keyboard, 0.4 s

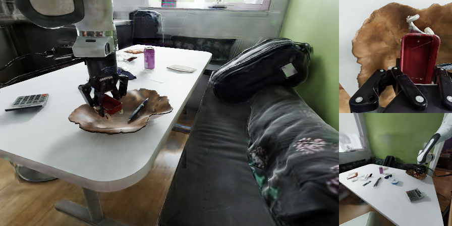R -169 265 462, 0 100 1, 67 -1 75, 49. Camera 317, 2 50 87, 100 -4 0

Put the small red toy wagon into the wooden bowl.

> f9 x40
